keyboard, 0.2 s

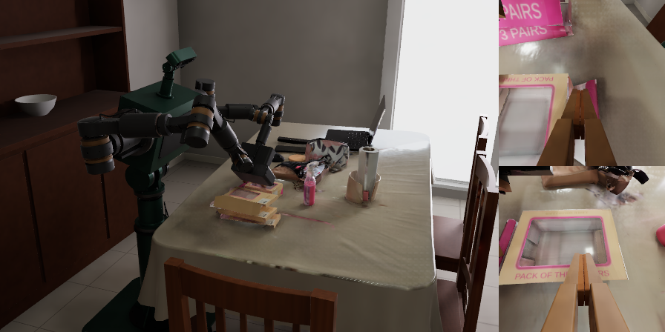R 54 756 1861, 37 70 61, 85 0 -52, 0. L -14 761 1926, -35 71 -61, -87 0 50, 0. Camera 819, 0 34 94, 100 0 0

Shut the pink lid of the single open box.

L> d2 w8
